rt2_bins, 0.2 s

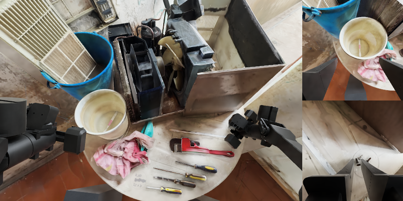R 410 -352 19, 39 19 -90, 77 -60 21, 13. L 264 287 294, 55 -5 -84, -9 -100 0, 85. Camera 158 24 728, 45 4 -89, 9 -100 0

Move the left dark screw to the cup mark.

0 127 128 133 129 131 123 218 128 128 128 128 128 128 0
